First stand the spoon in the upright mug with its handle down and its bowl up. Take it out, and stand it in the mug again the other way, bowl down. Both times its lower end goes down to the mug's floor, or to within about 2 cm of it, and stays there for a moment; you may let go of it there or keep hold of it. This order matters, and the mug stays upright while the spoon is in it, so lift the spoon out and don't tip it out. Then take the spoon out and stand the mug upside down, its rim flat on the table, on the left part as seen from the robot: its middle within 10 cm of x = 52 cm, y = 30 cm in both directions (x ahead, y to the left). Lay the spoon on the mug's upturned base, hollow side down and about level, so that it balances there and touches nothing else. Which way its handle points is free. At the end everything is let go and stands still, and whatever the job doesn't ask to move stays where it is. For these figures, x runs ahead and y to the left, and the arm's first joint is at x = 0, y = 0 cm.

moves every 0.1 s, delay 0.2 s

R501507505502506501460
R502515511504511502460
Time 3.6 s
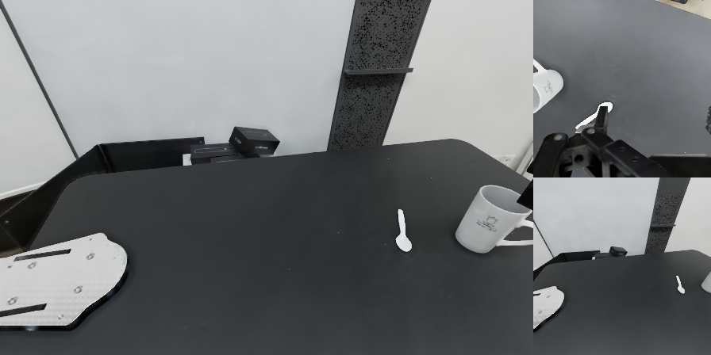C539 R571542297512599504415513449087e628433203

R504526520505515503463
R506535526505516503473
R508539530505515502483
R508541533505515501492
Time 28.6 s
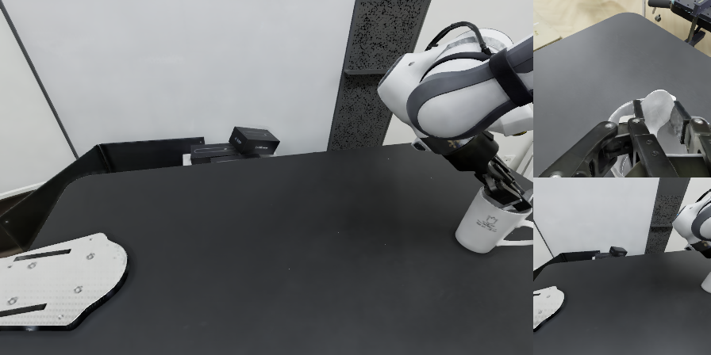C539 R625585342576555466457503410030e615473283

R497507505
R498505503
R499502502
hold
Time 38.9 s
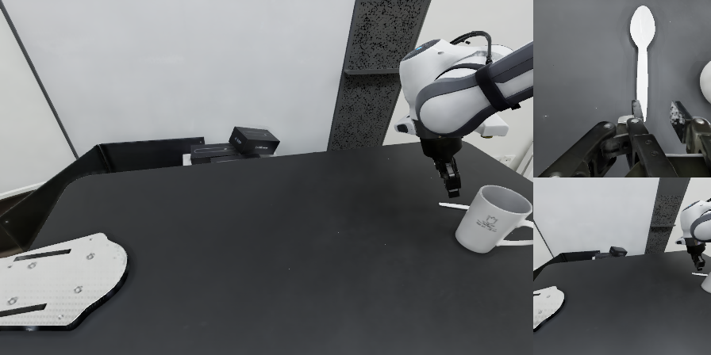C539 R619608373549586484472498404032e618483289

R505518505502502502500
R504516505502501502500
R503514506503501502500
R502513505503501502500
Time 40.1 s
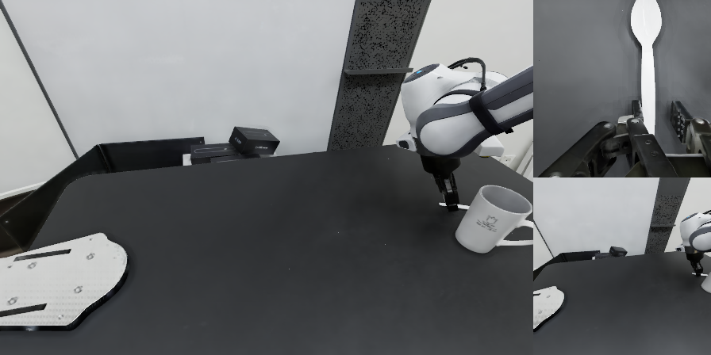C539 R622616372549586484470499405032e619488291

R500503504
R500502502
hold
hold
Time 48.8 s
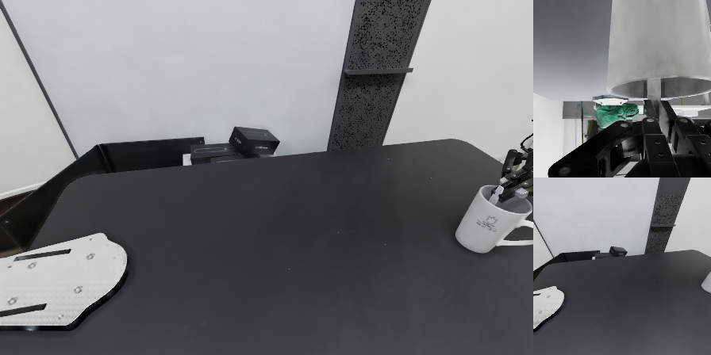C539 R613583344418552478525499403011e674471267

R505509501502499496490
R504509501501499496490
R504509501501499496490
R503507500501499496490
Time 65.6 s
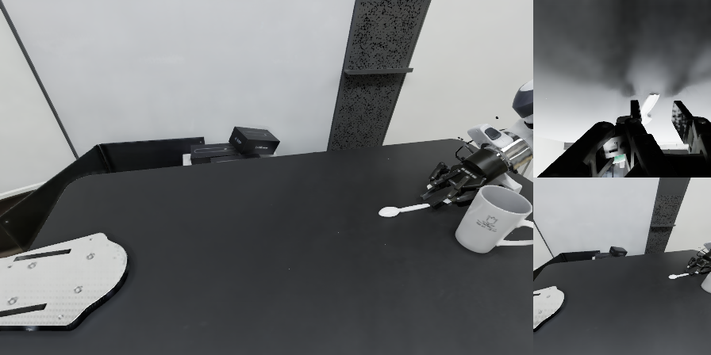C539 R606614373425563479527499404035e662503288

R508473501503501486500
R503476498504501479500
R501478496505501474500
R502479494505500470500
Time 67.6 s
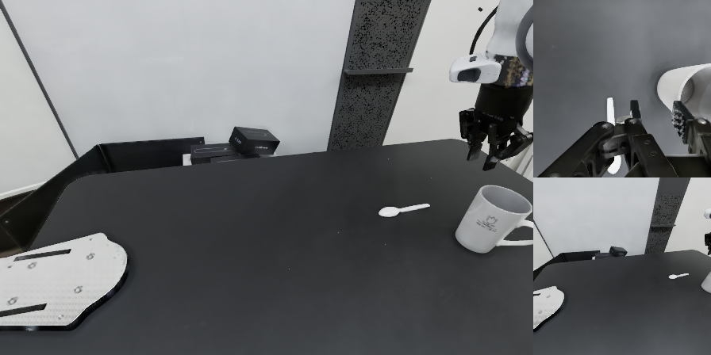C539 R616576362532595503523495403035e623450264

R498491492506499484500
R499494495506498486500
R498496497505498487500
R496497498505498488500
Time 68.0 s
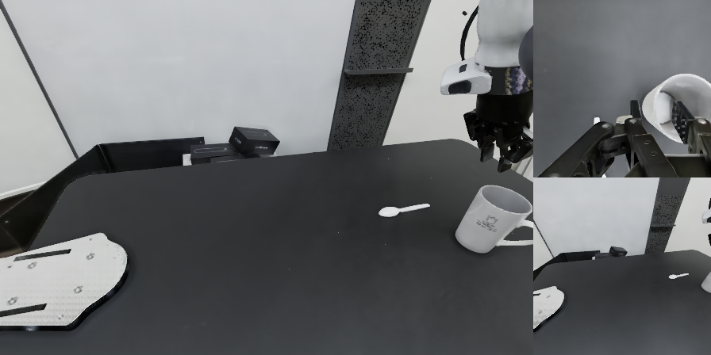C539 R618574357546589505522495402035e620448261

R494498499505498489500
R494499501506498485500
R495500502507497481500
R492501505507497485500
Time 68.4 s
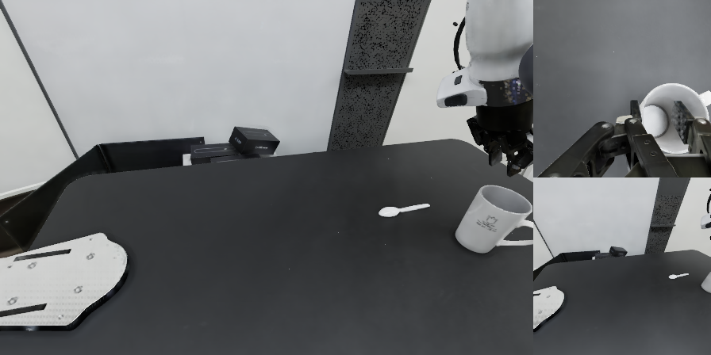C539 R620574354555583507521494402035e617448260

R489504509506497491500
R489505512504497495500
R491504514504498497500
R491504514503498498500
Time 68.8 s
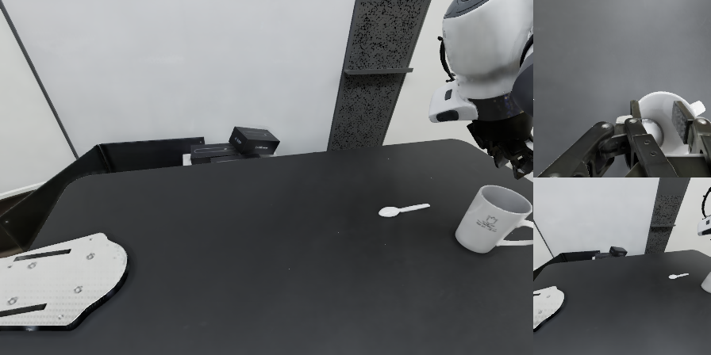C539 R620573352564576509520495402035e615448260

R489504514503497498500
R488504513503498498500
R490504511
R493503507
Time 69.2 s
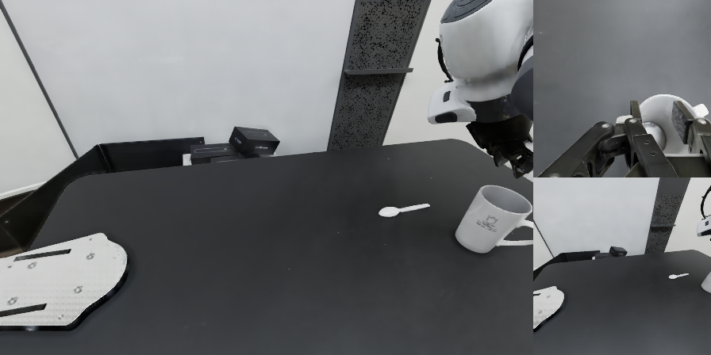C539 R619573354566575512522496402035e614449260

R498501504
hold
R502498499
R501498498
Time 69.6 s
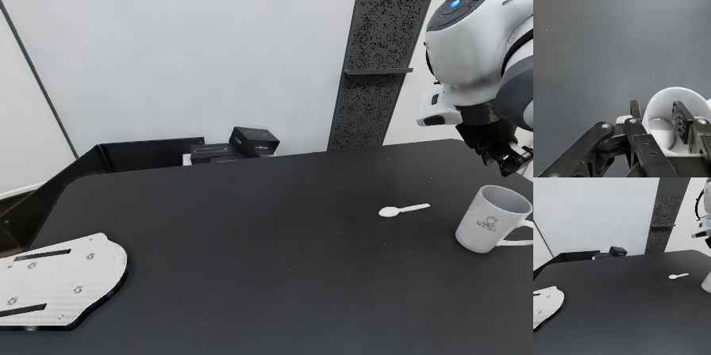C539 R617574356566574513522498403035e613450262

R501499498
R501499498
R501499498
R501499498
R501499498
R501499498
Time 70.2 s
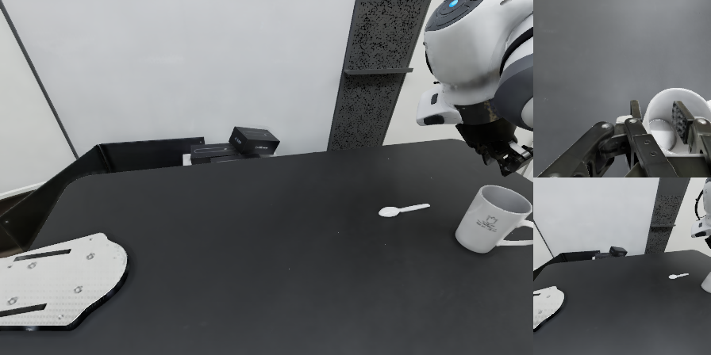C539 R617574356566574513522497402035e613450262

R500499498
R500499498
R500499498
R500499498
R501499498
R503511499
R504521499
R504522500
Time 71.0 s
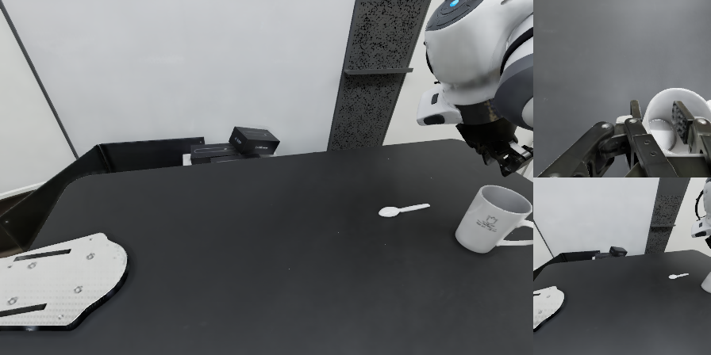C539 R618575355566574513522497402035e613451263

R503527503
R501529506
R501529507
R501527508
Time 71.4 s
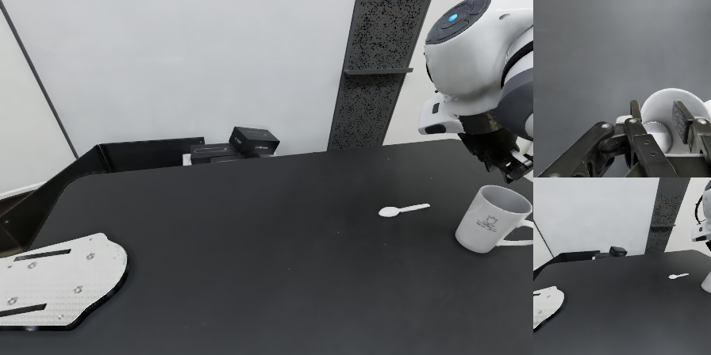C539 R619578354567573512522496402035e613452264

R501522508
R500519509
R500518509
R500518510
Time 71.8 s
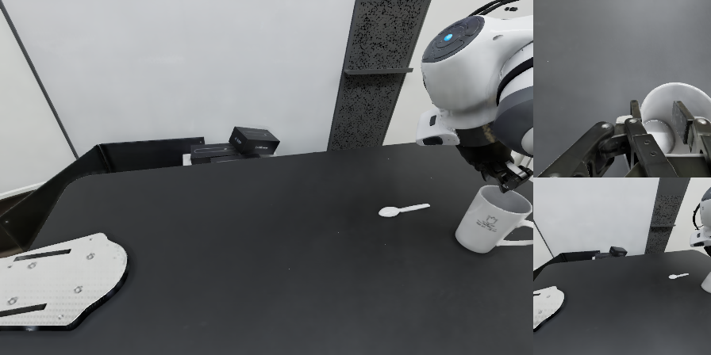C539 R620583354567573512522496402035e613453266

R500519510
R500518510
R499518510
R499515510
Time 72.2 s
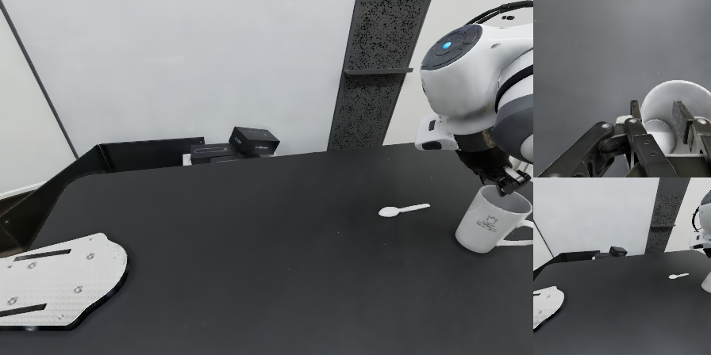C539 R620586353567573512522496402035e613454267

R499513511
R499511511
R498510511
R498510511
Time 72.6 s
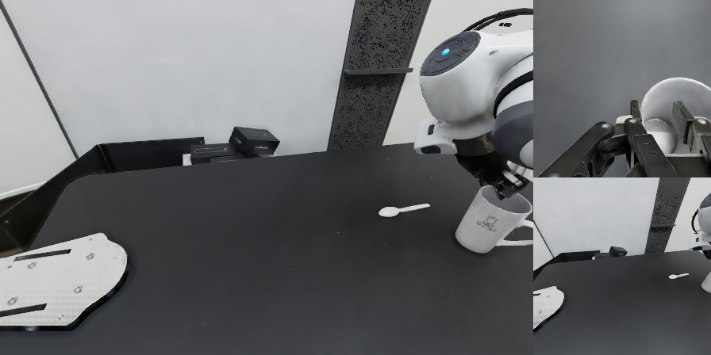C539 R621587353567573512522496402035e613455268

R498510511
R499509510
R499507507
R499504504
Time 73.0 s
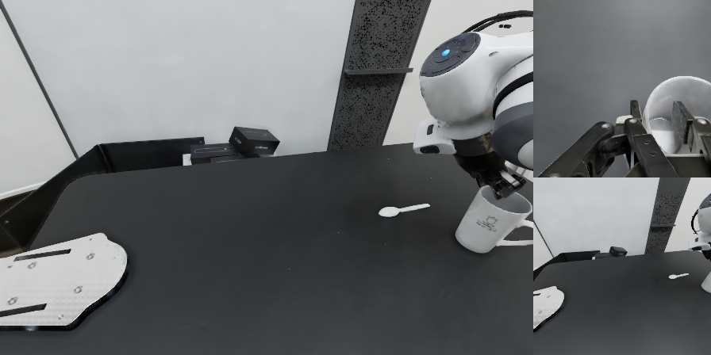C539 R621589355566574513522497402035e612456269

R498500501
R498498500
R499497499
R500497498
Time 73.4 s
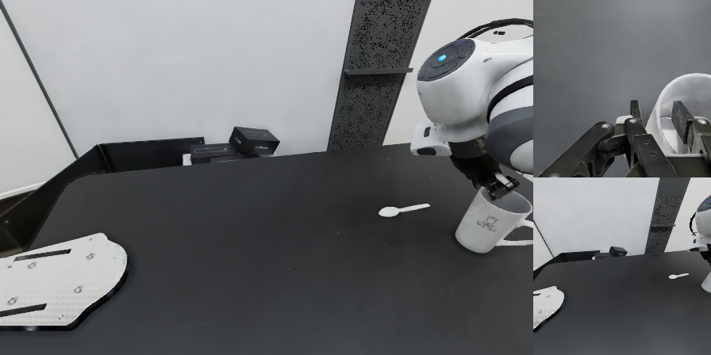C539 R620590356566574513522497402035e612457270

R501498498
R501498498
R501498498
R501498498
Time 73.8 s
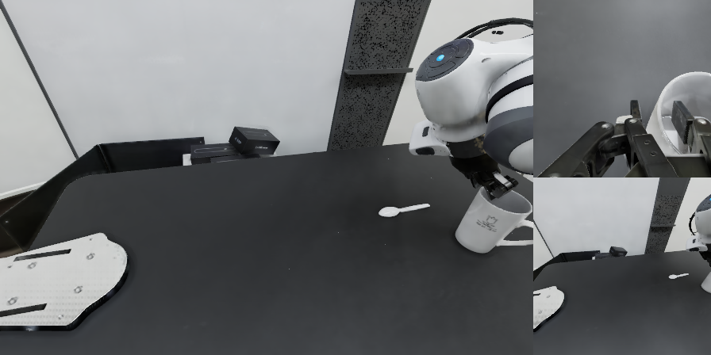C539 R620590357566574513522498403035e612457270

R501498498
R501498498
R500498498499500500466
R500498498499500500466
R500498498499500500469
R500498498499500500479
R500498498499500500489
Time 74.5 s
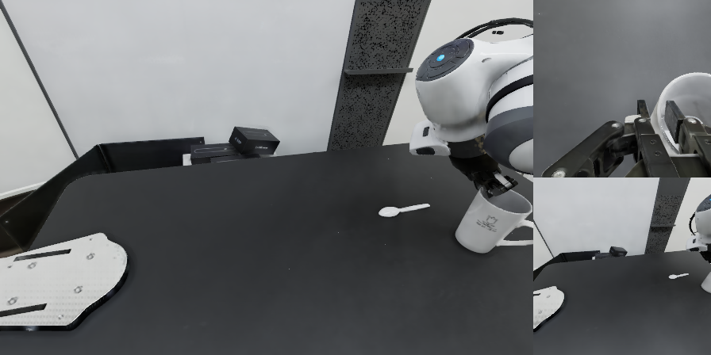C539 R620590357566574513522498402010e612457270

R500499497499500500492
R500499497499500500492
R500499497499500500492
R500499498
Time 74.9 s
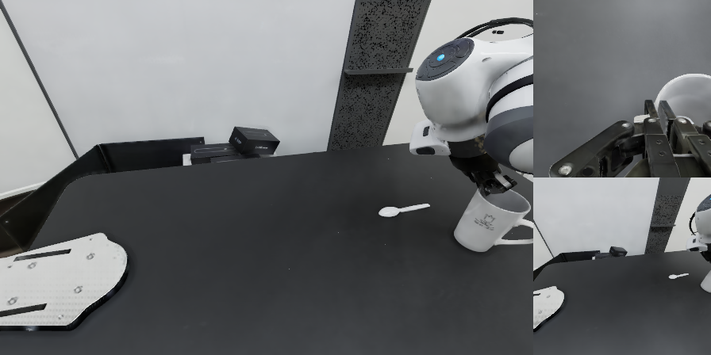C539 R620589356566574513522497403008e612457270

R500499498
R500499498
R500499498
R500490498
R500481499
R499479500498500507493
R499480501497500514493
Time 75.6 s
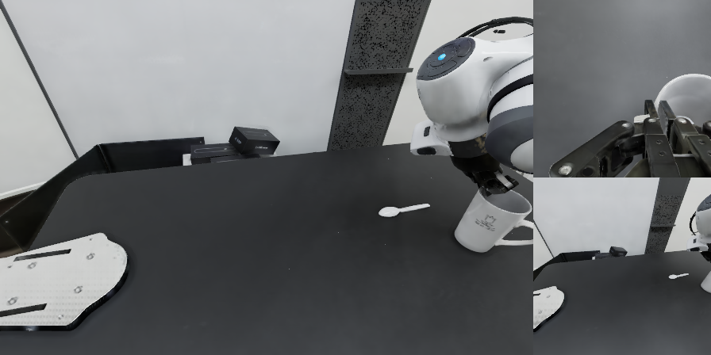C539 R620589356566574512522497403008e613456269

R499479501496500521493
R500479502496499525493
R499477502496499527493
R496477502496499527493
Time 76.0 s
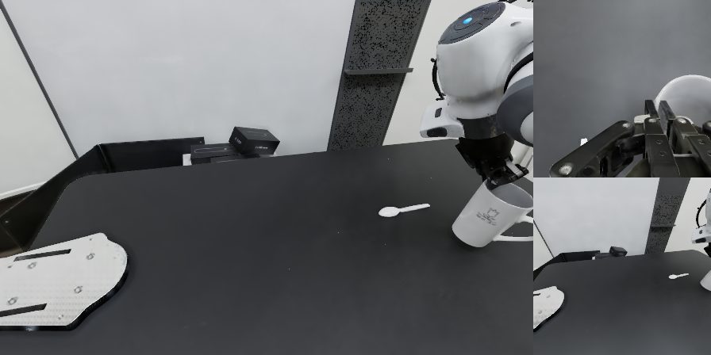C539 R619583355553584507522494403008e617452265

R491487501497498527493
R487497501497498527493
R487509502497499527493
R488516503497499527493
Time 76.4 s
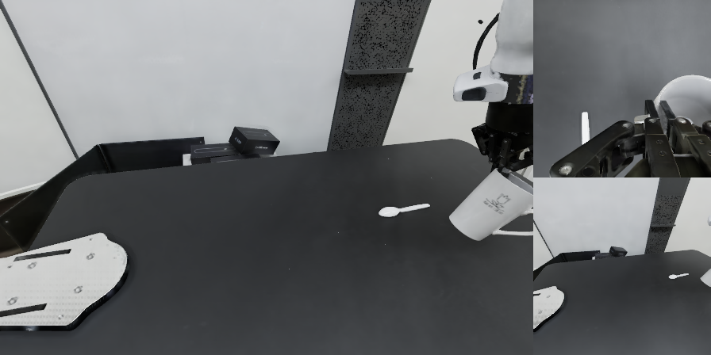C539 R617579354529596500523493403008e625447260

R491519506497500527493
R492522509497500527493
R493524512497500527493
R493525514497501527493
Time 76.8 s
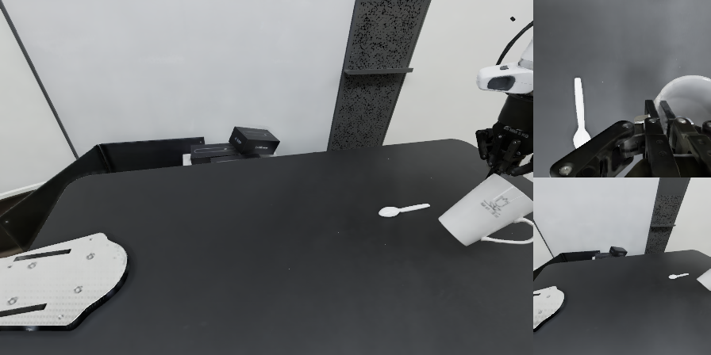C539 R614583350499600492526493404008e632448261

R493525516497501527493
R493525518497502527493
R493524518496502527493
R493523517495502528493
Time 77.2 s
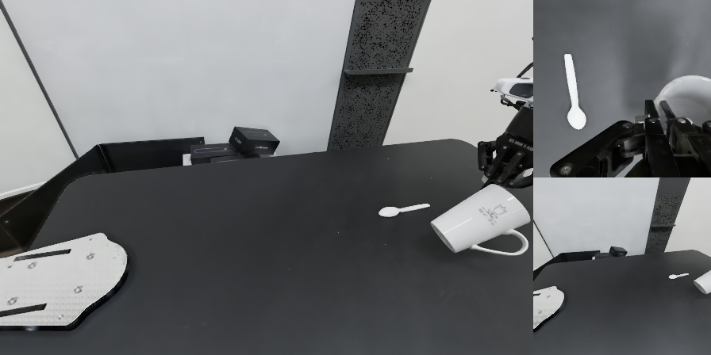C539 R612590349474596487528494404008e640453266

R493522517495502528493
R494520518495502526493
R495517518496502522493
R495514518497502519493
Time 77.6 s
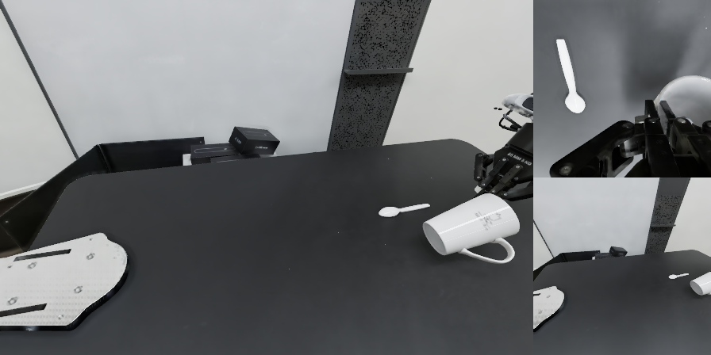C539 R611596349452586481530495405008e650460272

R495511517497502517493
R496510516497502516493
R497509515497503515493
R499507515498503512493
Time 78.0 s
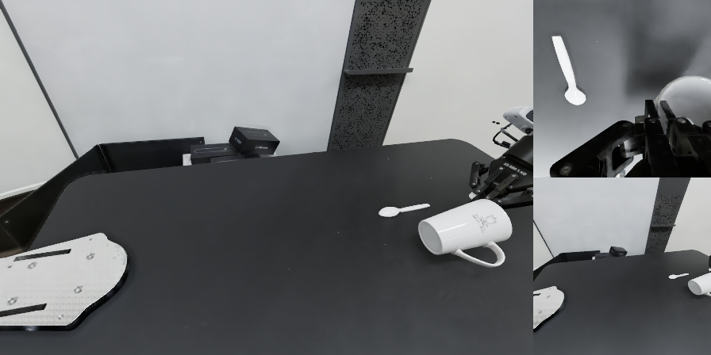C539 R609599349442578478531496405008e656467275

R500507514499503508493
R500507513499503506493
R499504512499503505493
R500503511499503504493
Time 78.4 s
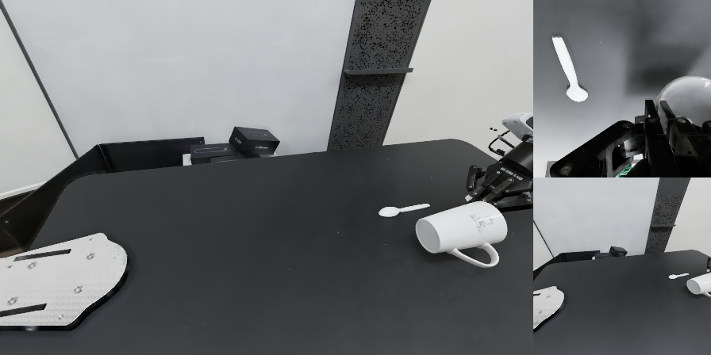C539 R609601350436574478531497405008e659471277

R501502510499503504493
R502501510499503503493
R502501510499503503493
R502501510499503503493
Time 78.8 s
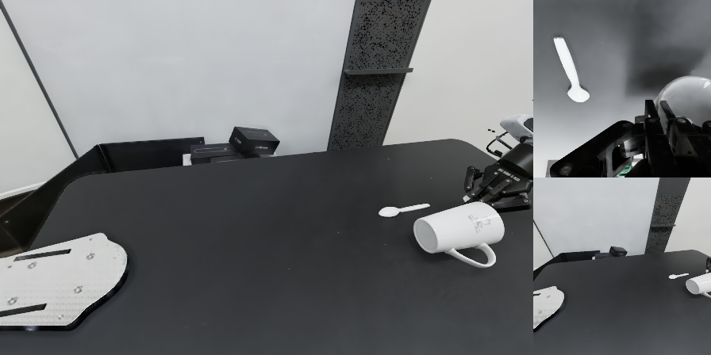C539 R608602351436574478530498405008e659473277

R502501508499502503493
R501502506499502502493
R500502503
hold
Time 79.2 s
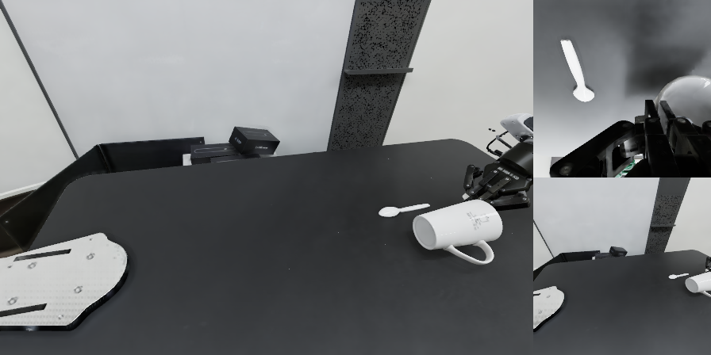C539 R609602353434572478529498404008e660474278

hold
R499498499
R500498499
hold
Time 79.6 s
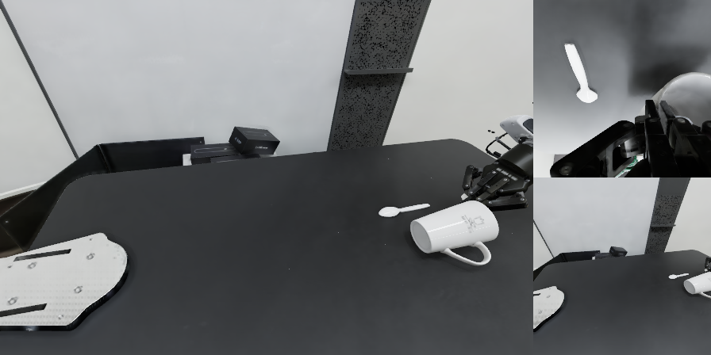C539 R609602353433571479528498404007e661475278

R501499498
R502499498
R502499498
R502499498
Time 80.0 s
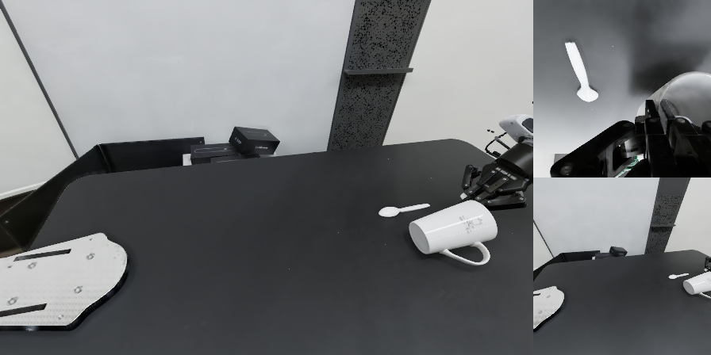C539 R608602353433571479528498404007e661475278

R502499498
R502499499
R502499498
R501500498
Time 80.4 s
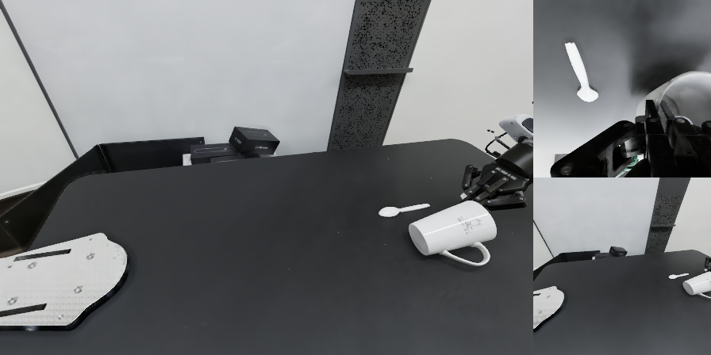C539 R609602353433571479528498404007e661475278

R501500498
R501501497
R501501497
R501501497
R501502498
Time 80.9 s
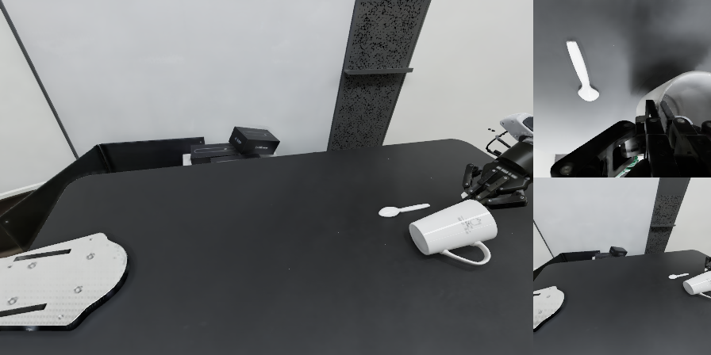C539 R609601353433571479528498404007e661475278

R501502499
hold
hold
R503506501499500503494
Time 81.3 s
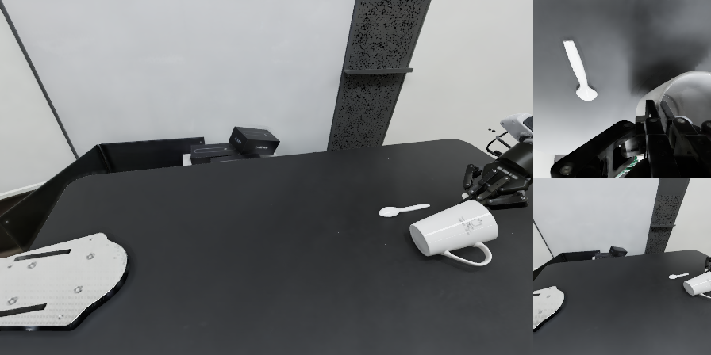C539 R609602352433571478528497404007e661475278

R505510501498500507494
R507513502498500510494
R507516506498500513494
R506518510499500515494
R505520513499501516494
R502519514500501513494
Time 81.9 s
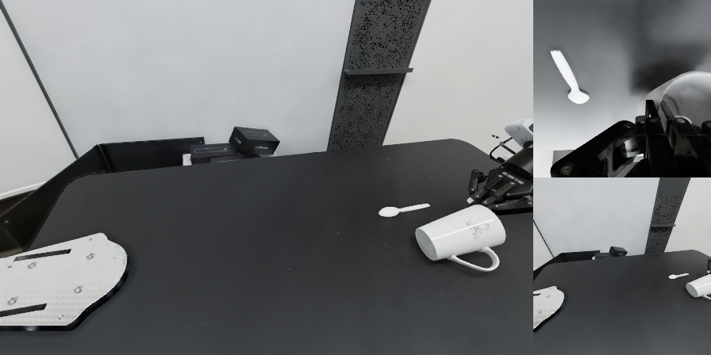C539 R612604350428565475529495404007e664479279

R499517514501501509494
R498515513502501506494
R497514513503501504494
R496513513503500503528
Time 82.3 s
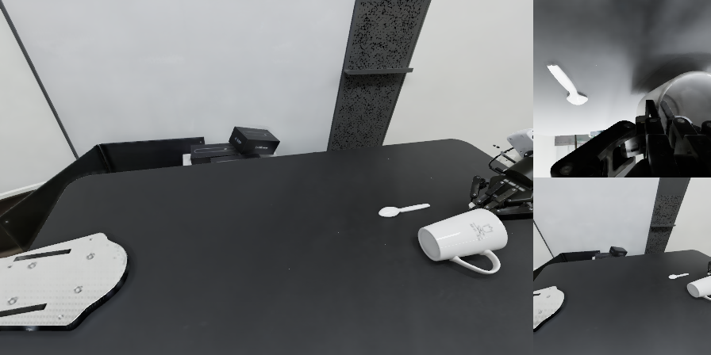C539 R613606351424560474529494404007e667484280

R497513512504500503528
R497512512504500503527
R496512511503500503517
R496511511503501503508
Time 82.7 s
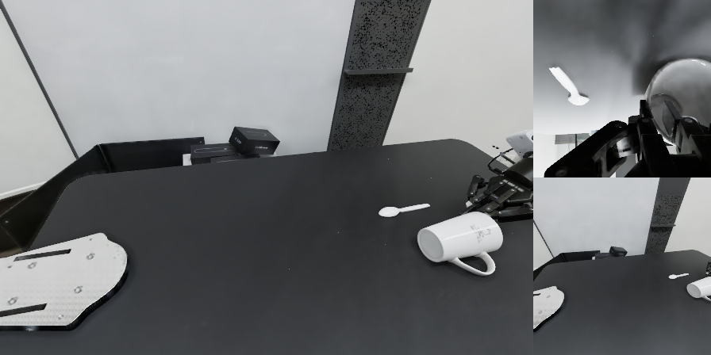C539 R613606351424560474529494404027e667486280

R496511510503501503500
R496508507
R497504506
R498501504
